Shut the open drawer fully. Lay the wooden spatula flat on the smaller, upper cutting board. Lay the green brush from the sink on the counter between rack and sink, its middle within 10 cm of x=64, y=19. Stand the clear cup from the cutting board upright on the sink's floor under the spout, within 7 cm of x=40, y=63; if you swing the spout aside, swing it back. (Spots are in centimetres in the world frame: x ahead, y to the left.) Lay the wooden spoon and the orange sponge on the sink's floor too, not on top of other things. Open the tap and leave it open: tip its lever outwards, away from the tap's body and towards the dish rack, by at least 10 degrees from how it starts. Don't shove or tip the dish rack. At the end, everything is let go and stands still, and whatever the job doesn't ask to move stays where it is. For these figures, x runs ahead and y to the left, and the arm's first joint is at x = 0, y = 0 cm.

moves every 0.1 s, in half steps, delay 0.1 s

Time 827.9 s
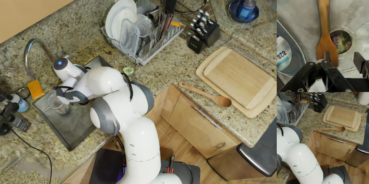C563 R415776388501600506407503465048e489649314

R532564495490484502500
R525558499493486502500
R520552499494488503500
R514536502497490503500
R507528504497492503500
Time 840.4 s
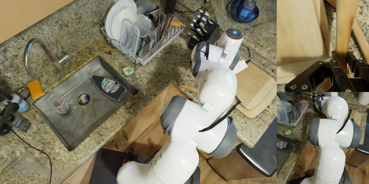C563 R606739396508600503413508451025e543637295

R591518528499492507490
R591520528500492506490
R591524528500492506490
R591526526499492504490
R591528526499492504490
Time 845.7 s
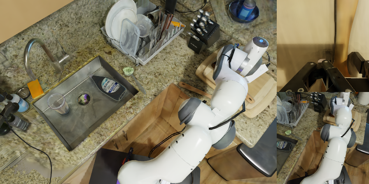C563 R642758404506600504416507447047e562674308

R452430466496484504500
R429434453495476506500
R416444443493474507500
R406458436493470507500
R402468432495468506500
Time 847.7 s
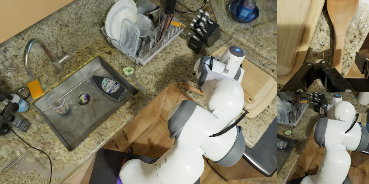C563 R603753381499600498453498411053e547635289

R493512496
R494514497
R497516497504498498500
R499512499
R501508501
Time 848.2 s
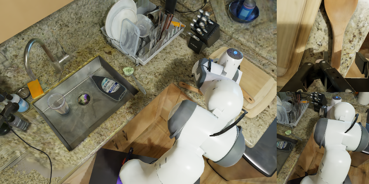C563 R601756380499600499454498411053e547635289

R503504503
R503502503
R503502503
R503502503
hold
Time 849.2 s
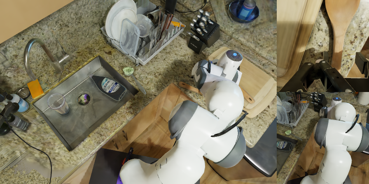C563 R601757380500600500454500411053e547636289

hold
R501510499
R501522499
R503536497
R503544497
R504546498
R506540500
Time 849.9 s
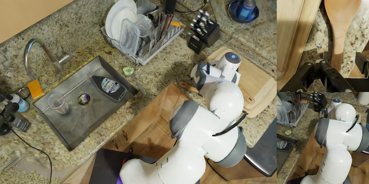C563 R601760379500600500455500411053e548636289

R507532501
R507526501
R507522501
R507522501
R507524501
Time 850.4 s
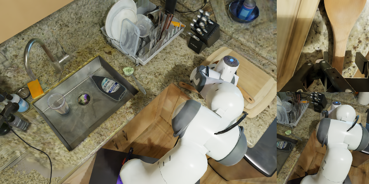C563 R601765379499600501456500410053e550638290

R507522501
R506518503
R506512503
R506508503
R506506503
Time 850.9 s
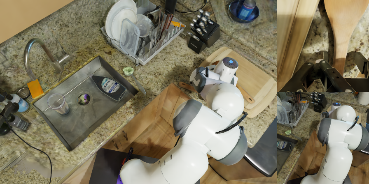C563 R601768379499600501456500410053e551640291

R506506503
R506506503
R503504503
R502502504
R500500506
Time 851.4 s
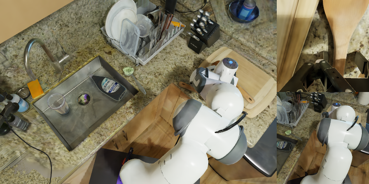C563 R602769379499600500455500411053e551640291

R503498506
R503498503
hold
hold
hold
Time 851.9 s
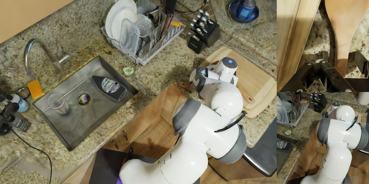C563 R602768379500600500454500411053e551640292

hold
hold
R499500499499500501460
R499500499499500501460
R499500499499500501460
R499500499499500501461
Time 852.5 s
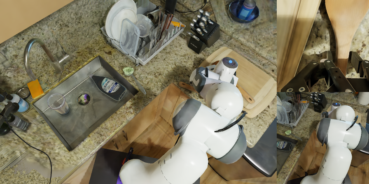C563 R602769380500600501454500411035e551640292

R499498499499500501470
R499500499500500500479
R497500500500500500480
R497500500500500500480
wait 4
R493490499
R489478500
R465464502
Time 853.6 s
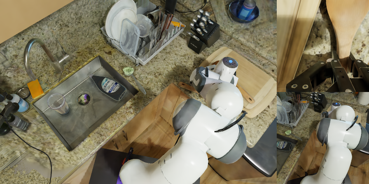C563 R602769380500600500454500411021e551640292

R443450502
R421444500499504499490
R405446493
R398450486
R396458482500506500490
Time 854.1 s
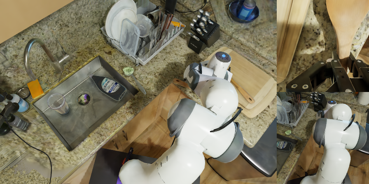C563 R591763383500600500454499411021e546637291

R398462480500506500490
R399466482503508500490
R399468482503506500490
R399470485503506500490
R401472486504506498490
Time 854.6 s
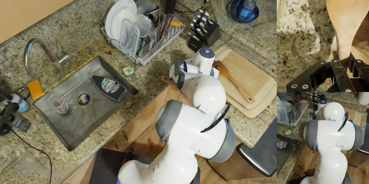C563 R572759384499600498453498412021e538631289

R401474489504508498490
R402474490504508498490
R406476491506506500490
R408476493506506500490
R408476493507508498490
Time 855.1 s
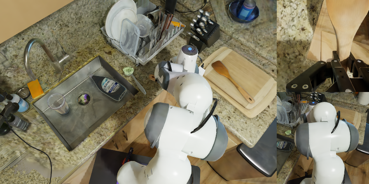C563 R554756384499600497451497413021e530627288

R409476494507508498490
R406476494507508498490
R406476494506506500490
R406478494506506500490
R406482494506506500490
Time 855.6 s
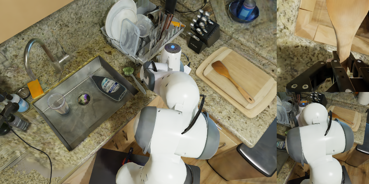C563 R535753385500600498449498414021e524625286

R406486494504506498490
R406488494504506498490
R408492496504508498490
R411496498504512498490
R414498498504514498490
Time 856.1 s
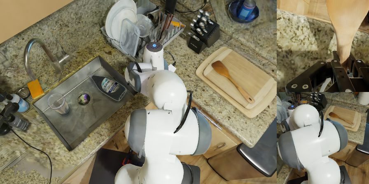C563 R516753386500600498446498416021e519624287

R414502501504514498490
R414504504503514497490
R414508507503516497490
R413510511503516497490
R411512515504518498490
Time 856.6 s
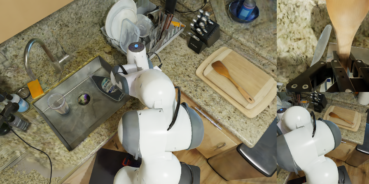C563 R498753386501600498439498421021e515624288

R410512520503518500490
R410512522503518500490
R409514524503516500490
R410514522501516501490
R409516521500518500490
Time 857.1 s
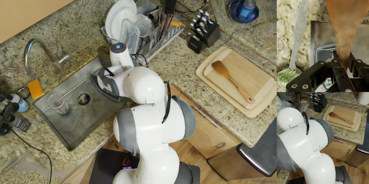C563 R480756388501600498431500428021e511627293

R410518520500518500490
R411520518500518500490
R413524517500516500490
R416528517499516499490
R417530515499516499490
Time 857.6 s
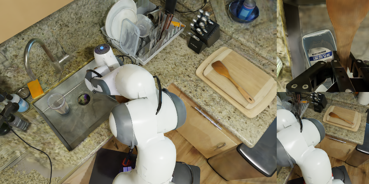C563 R461759389500600498424499435021e507631300

R420538512500516497490
R422544509500516497490
R424550508501514499490
R434562503501512499490
R442570500503508500490
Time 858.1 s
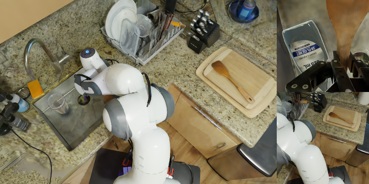C563 R445767388501600497418499443021e501638307

R448578500504508501490
R462586497506504503490
R473590494506502503490
R481592491506500503490
R487592490506500503490
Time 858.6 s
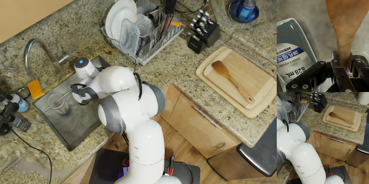C563 R437782385501600497417500445021e496645313

R491586492506500503490
R494576495
R496564496
R497540503506498503490
R497530509
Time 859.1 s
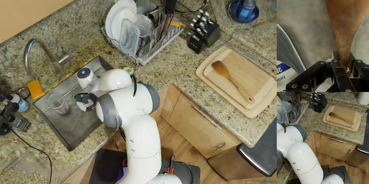C563 R435797381501600498417500445021e493653318

R498526511
R499524513
R498524511
R498520511
R498518511
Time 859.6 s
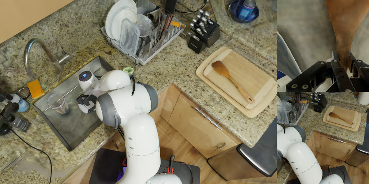C563 R436802381501600498417500444021e492656320

R496518513
R498518511
R498518511
R498512511
R498506511
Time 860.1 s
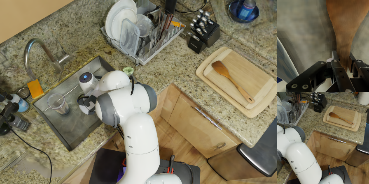C563 R435806381501600498417500444021e491658321

R498502511
R498500511
R499500507
R499500504
hold
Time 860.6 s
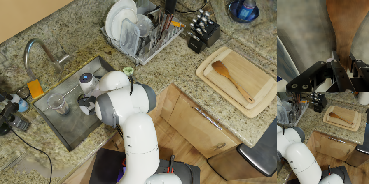C563 R435806382500600500417500444021e491659321

hold
hold
hold
R501500499500500500526
R501500499500500500526
R501500499500500500525
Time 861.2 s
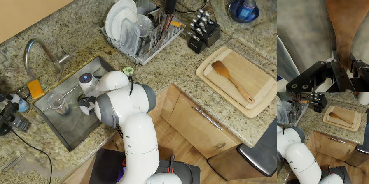C563 R435806382500600500417500444025e490659321

R501500499499500499516
R501500499499500499508
hold
hold
hold
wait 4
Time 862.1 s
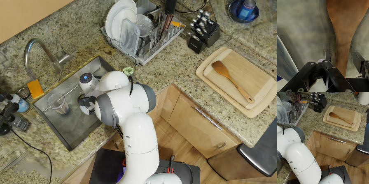C563 R435806382500600500417500444046e490659321

R499488499
R497476500501500501500
R481438496507498507500
R466400493515496514500
R444374486523492525500
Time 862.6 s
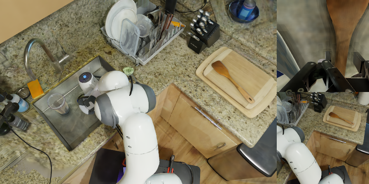C563 R433804383499600502417501444046e490657320

R434362474529488530500
R440378465531488532500
R448396462529490530500
R452412460528490529500
R451420465528490529500
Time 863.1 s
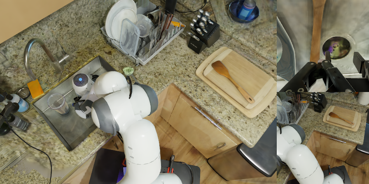C563 R418783383481596519422497438046e490646312

R438412466532490533500
R425402468534488537500
R411396466532490536512
R406394466531492532512
R410406470525496526518
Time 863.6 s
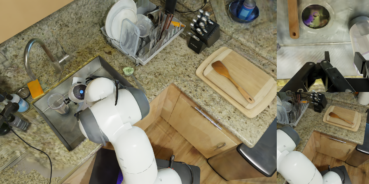C563 R402769380459584535428494431054e482641304

R417420474522500523510
R429434479519502521509
R434446485519502518510
R435454491520502516509
R436462495520500516506
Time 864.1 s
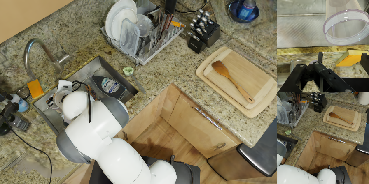C563 R383755376448572545429492430074e468640293

R429474502522500515511
R423484512522502515512
R419492519523502513510
R443498520519500509500
R450508524517500508500
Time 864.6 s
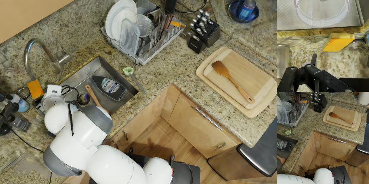C563 R367750373442562552429492430089e458643286

R460512531516502507500
R463512534514502505500
R468512528513502504500
R475514526513500504500
R485516527511500502500
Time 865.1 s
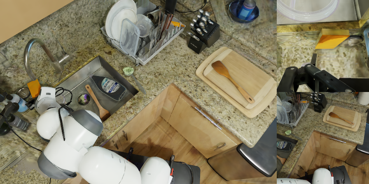C563 R358752375440558555429493430089e451650286

R492516529510500501500
R495516528509502503500
R497512527509502503500
R496512524509502503500
R496514524507500501500
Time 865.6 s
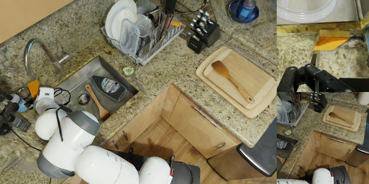C563 R355755377440557556429493430089e448655286

R499510521507500501500
R502506518507500501500
R506504517507502501500
R509502517507502501500
R510500515506502500500
